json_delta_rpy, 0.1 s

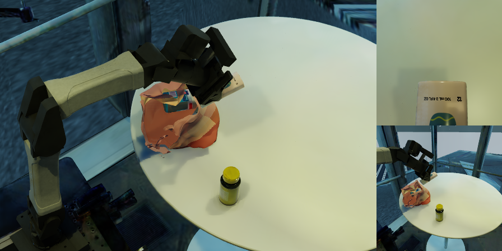R 479 -50 213, 79 -9 -60, -25 -95 -18, 41. Camera -128 -673 1093, 42 50 -76, 77 -64 1

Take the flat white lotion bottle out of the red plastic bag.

{"arm": {"position": {"x": 12.4, "y": -9.8, "z": -1.6}, "rotation": {"roll": 0.0, "pitch": 0.1, "yaw": -0.6}, "grip": 0.38}}
